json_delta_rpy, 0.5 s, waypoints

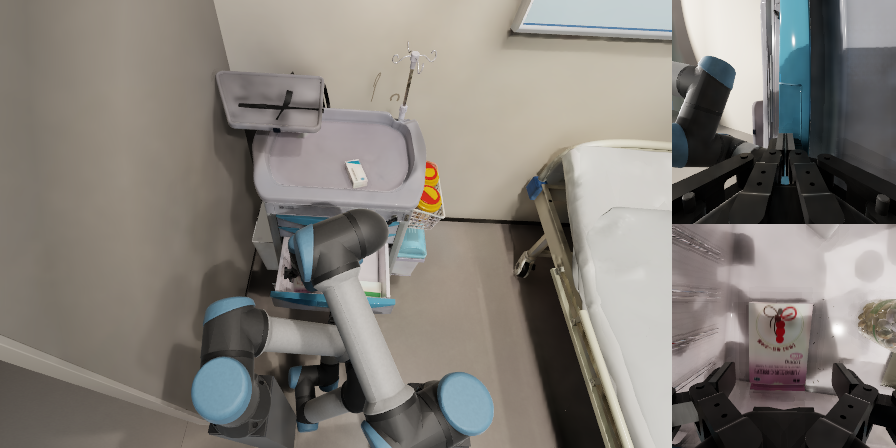R 499 155 -298, 1 0 -100, 13 -99 0, 85. L 375 30 -304, 82 0 58, 58 -1 -82, 1. Camera -119 31 1008, 57 0 -82, 4 -100 3

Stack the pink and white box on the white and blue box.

{"right": {"position": {"x": 5.7, "y": -0.4, "z": -25.2}, "rotation": {"roll": -0.2, "pitch": 0.6, "yaw": -0.8}}, "left": {"position": {"x": 0.0, "y": 0.1, "z": -0.1}, "grip": 0.00}}
